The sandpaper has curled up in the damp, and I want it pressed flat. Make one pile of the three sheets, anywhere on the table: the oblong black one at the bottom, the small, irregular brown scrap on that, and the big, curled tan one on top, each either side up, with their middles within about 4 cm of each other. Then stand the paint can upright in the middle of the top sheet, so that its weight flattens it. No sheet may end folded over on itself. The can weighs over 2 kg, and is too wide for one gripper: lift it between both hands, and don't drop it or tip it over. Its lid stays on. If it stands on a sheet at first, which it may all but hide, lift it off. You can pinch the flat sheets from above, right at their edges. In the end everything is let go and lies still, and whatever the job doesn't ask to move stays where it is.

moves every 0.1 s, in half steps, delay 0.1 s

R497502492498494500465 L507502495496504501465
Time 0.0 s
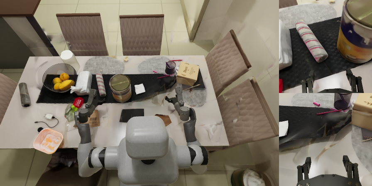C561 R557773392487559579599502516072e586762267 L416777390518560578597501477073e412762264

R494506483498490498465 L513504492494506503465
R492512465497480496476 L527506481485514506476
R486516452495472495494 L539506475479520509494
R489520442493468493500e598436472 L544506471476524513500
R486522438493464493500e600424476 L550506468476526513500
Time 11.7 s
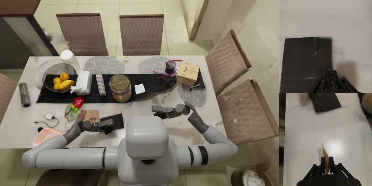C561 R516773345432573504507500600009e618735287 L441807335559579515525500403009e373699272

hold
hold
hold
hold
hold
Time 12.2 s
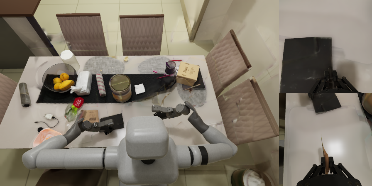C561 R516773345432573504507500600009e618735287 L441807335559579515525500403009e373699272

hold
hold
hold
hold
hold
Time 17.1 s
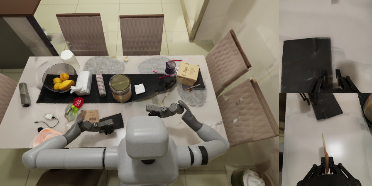C561 R505773346431573503504500600009e610741294 L441807336559579516526500403025e373699272

R431502504500496500492 L496494498
R423500503 L494492497
R451500502500496498492 L496494500
R453500502e467504536 L490484501
R441504505500496498492 L480472500
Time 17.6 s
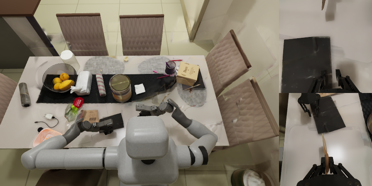C561 R489773347431573501502500600008e599746304 L440806335559579515526499403025e373697271

R425502501500494500492 L473464503500498502500
R453502502 L483476504
R453502502500496500492 L474474511500494502522
R441504505 L460468517496490503522
R425502503500496500492 L447462524495490507515
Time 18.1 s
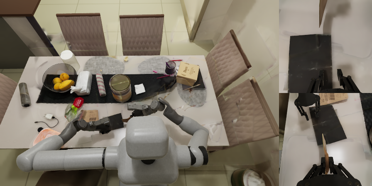C561 R475773348431572499498500600008e588748313 L435799335558580516529498404038e373691269

R453502502 L464476518497492506500
R453504502500496498492 L459480525495488505500
R441506505 L448478532491484507500
R425502503500496500492 L434470542491482511500
R453502502 L458480529495488507500
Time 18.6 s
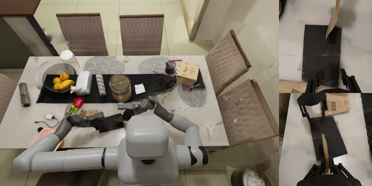C561 R460773349431572497495500600008e575749319 L424793341553583516539493408047e374688267

R455504505500496498492e461488523 L458480529495486507500
R441506505e450486526 L448476532489482509500
R427502503500496498492 L436470543491480509500
R456504501 L462480532496488503500
R460514499500496500492 L460482527493486505500
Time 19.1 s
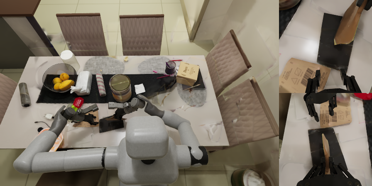C561 R445773349431573495493500600008e562747324 L411787348545588516551489415047e374689267

R450526498 L448480530489480509500
R446526495 L443478535491480509500
R464542483 L444486527487476506500
R475560473500500496492e485510490 L439494521483472508500
R489550474e495504495 L458496515489480505500
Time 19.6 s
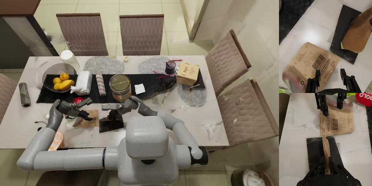C561 R434778348430572494491500600008e553747324 L398784353536592512566484427047e373694270

R505564476501500488492 L464498514491480505500
R513574477502502486492 L450502510485474506500
R506552470499498490492 L460502511489480505500
R503550476499500492492 L460502511489480505500
R505558478501500492492 L446504510483472506500
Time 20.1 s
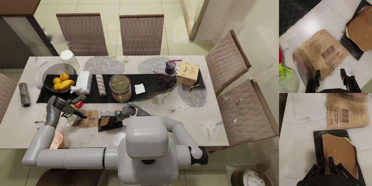C561 R434790342436576494491500600008e552749321 L387785354529595508579481442047e373700274

R505564474499500494492e501508490 L438502514481466506500
R504556480e503506494 L440502515481466506500
R505542491500500496518 L444502515483468506500
R507532495500500498518 L446502513485470506500
R502518496500500500515 L454498512489478507500
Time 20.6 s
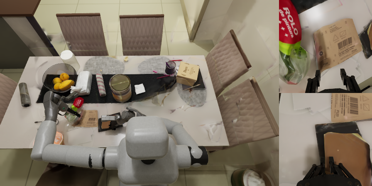C561 R434802338438578495491500600016e552751319 L372787355522598498592478468047e374707282

R504512497 L469496510491484505500
R510498499 L487496506496492501500
R518486500e516490514 L495496505
R534466502e536488517 L500498504
R547454510502500500500
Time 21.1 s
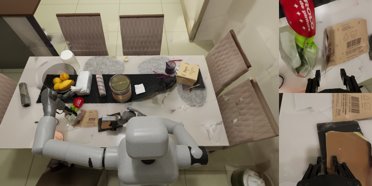C561 R437800338438578494491500600025e556751320 L367787357520598495595479478047e375704288

R533464506
R536468517500506504540 Le500482504
R548464522499508508540 Le500480504
R555464529499508508535 L492496499
R547470526499508508516
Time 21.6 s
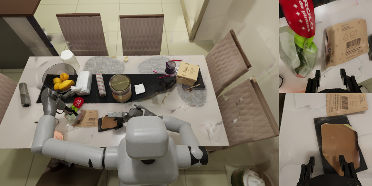C561 R447791342435576497495500600061e566750321 L367787357520598494595480478047e375703288

R539474523501508508506 L502498502
R534482518499506506500e543492495
R528486516499504506500e534490500
R524488517501504504500
R517492510 Le500484504
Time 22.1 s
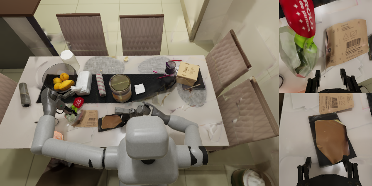C561 R455785347430571500500500600071e576749319 L367787357520598495595479478047e375702288

R513494508500504502500 Le500484504
R513494508 L496498500
R513494508500502502500
R513494508 L504500500
R513494506500502502500
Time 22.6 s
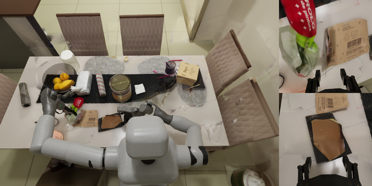C561 R458783349429570501502500600071e579748318 L367787357520598495595480478047e375700289

R510498503
R504500500
Le501488504
Le501490504
hold
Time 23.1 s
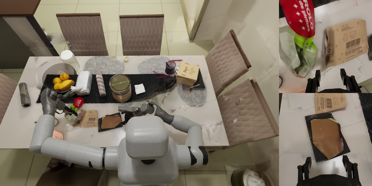C561 R459782350428569502502500600071e580748318 L367787357520598495595479478047e375699289

hold
hold
hold
hold
hold
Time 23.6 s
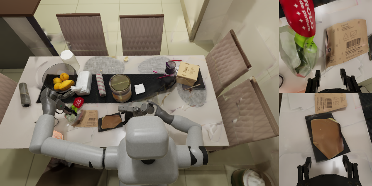C561 R460782350428569502502500600071e580748318 L367787357520598495595479478047e375699289

hold
R512498514500502502500 L500512498500502500477
R523496527500502504500 L499526496500504500477
R537496545499504506500 L497542490498508500484
R546496554501504506500 L496550487498508500500
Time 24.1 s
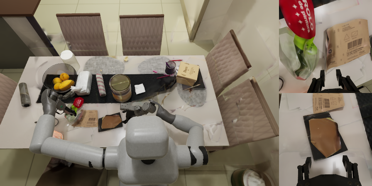C561 R462781353426568502503501600071e583747317 L367790357520598495595479476026e375700289

R542496550 L498544488498506502500
R540496549501504504500 L499536488
R544492554501504506500 L503534492500502500500
R542496550500504504500 L503528494
R540494549500504504500 L503526494
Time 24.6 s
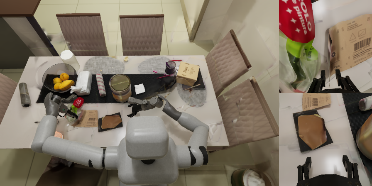C561 R473780365423564505506500600071e590744317 L367799355519598494594480472024e376702291

R544494554501504506500 L504526497
R542496550501504504500 L504522497
R540496551500504504500 L502514496498502500475
R539492557499504506500 L500510498500502500475
R536494551501504504500 L500508498500500500486
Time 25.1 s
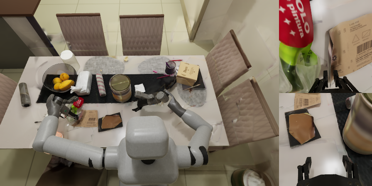C561 R482778376420560506508501600071e593741317 L368803355519598494594480472008e376703292

R521498555501504504500 L499506496e501492506
R508498565501502506500 Le501490506
R504498549 L494498499
R500498550501502504500 L496498501
R496498562501502506500
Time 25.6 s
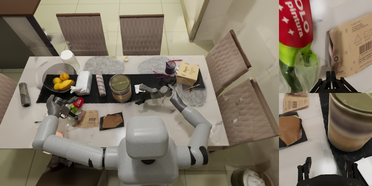C561 R487778390417556509511500599071e590739322 L367804354519598494594480472002e376702293

R496498550
R498498552500502504500 L500492500498500498498
R496498564499502506500 L498482500
R498500552 L498484504
R496498546501502504500 L500462500499498492498
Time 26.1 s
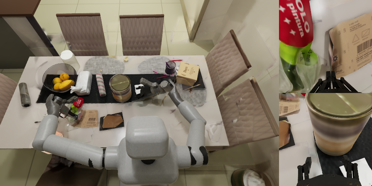C561 R486778403415552510513501599071e583737327 L367803355520598493593479471002e376701293

R496498550 L502440496496498487498
R499498542502502502500 L496450501499496492498
R499498522 L504458500499494492498
R499502508 L509458495495492489498
R497500506 L508458499497492490498
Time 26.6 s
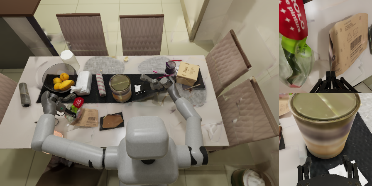C561 R486778411414550512514500599071e576734332 L369792354529595491591469473002e376699292

R498500504 L506466501499492492498
R500500504 L504474500499494494498e501474504
L500478498497494496498
L500480500
L500482500500496498498
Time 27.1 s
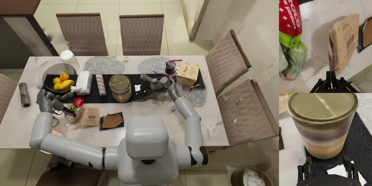C561 R486778412414550512514500599071e575734332 L371785353536593491590463479002e377694293

L504484499499496496498
L504484499499496496499
L500486500
L500492500
hold
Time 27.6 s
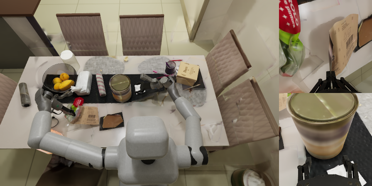C561 R485777412414550512514500599071e575734332 L372782353539592491590460481002e377691294

hold
hold
hold
L512498498499496494499
L527498493499494490499
L546498488498492488499
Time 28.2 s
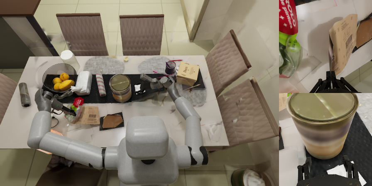C561 R485777412414550512514500599071e575734332 L375781353542591492589458482002e377691293

L564498484496490481499
L552498488498492486498
L552500488498492488498e490524469
L564500486498488486498e489528460
L564502484498490486499
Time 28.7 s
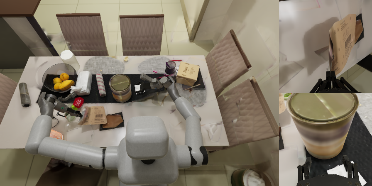C561 R485777412414550512514500599071e575734332 L389780350553584494584446490002e375693287

L563504482497490490498
L566506484499490492499
L567508480499490494498
L567508480499490496499
L567508480498490498499
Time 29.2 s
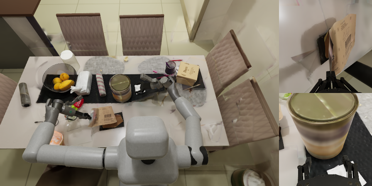C561 R485778412414550512514500599071e575734332 L407782346561579500579439499002e373697278

L566508486500494496498
L540504489
L513500494
hold
hold
